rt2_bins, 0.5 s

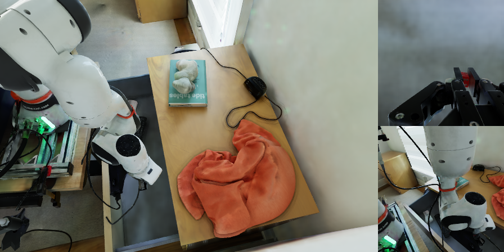R 326 -248 -136, -2 -1 -100, -14 99 0, 15. Camera 479 -539 843, 4 47 -88, 100 -6 1

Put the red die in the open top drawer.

0 127 128 101 128 128 128 255
